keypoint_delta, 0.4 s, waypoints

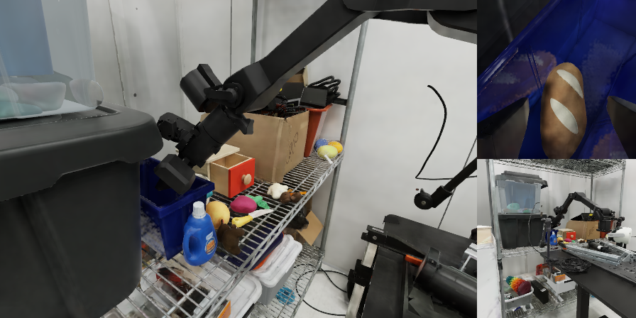R -141 213 424, -70 71 11, 11 -5 99, 56. Camera 357, 1 37 93, 100 -2 0

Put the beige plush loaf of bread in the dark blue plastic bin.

R522485502499499509499498500
